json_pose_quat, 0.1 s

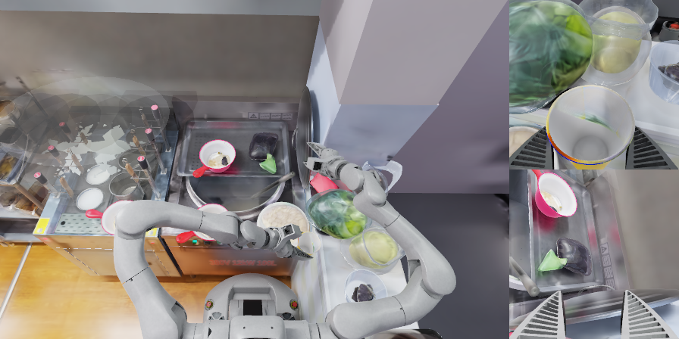R 685 -220 432, 76 33 -57, 63 -14 76, 70. L 351 -197 276, 16 -70 -69, -98 -22 0, 89. Camera -94 25 1429, 57 -2 -82, -1 -100 2
{"right": {"position": [0.685, -0.220, 0.432], "rotation": [0.176, 0.620, 0.633, 0.429], "gripper": 0.070}, "left": {"position": [0.351, -0.197, 0.276], "rotation": [0.246, 0.719, -0.574, 0.306], "gripper": 0.089}}

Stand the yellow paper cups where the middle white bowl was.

{"right": {"rotation": [0.176, 0.620, 0.633, 0.430], "gripper": 0.071}, "left": {"position": [0.370, -0.167, 0.275], "rotation": [0.223, 0.761, -0.518, 0.319], "gripper": 0.086}}
